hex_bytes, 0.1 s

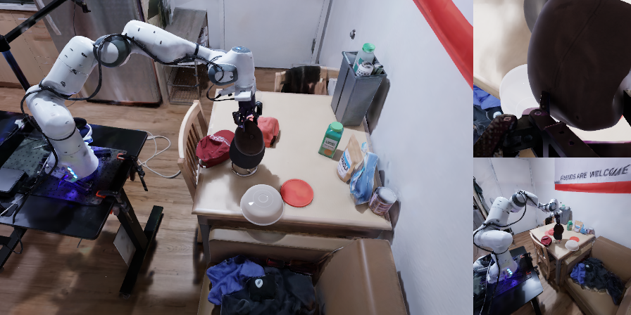R 66 965 975, 12 97 -21, 82 3 58, 65. Camera 1253, 1 77 64, 100 -1 0

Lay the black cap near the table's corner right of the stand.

7DC8017997EE7AB801B5B
